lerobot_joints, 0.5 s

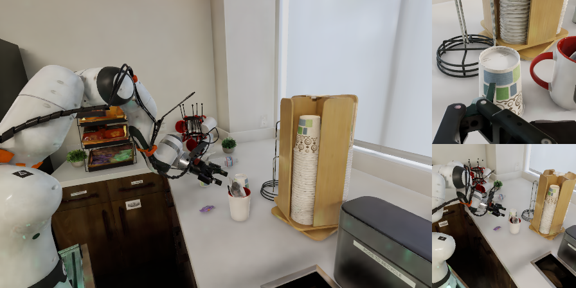R joints 34 39 -3 -104 -80 110 -38, 656 137 112, 55 -76 -35, -81 -58 -2, 88. Camera 135 -560 521, 55 79 -27, 81 -58 -6
{"j1.pos": 34.1, "j2.pos": 39.4, "j3.pos": -3.4, "j4.pos": -103.8, "j5.pos": -79.6, "j6.pos": 109.9, "j7.pos": -38.5, "grip.pos": 100}

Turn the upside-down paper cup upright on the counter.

{"j1.pos": 34.0, "j2.pos": 46.6, "j3.pos": -5.6, "j4.pos": -99.4, "j5.pos": -89.1, "j6.pos": 115.2, "j7.pos": -36.6, "grip.pos": 100}
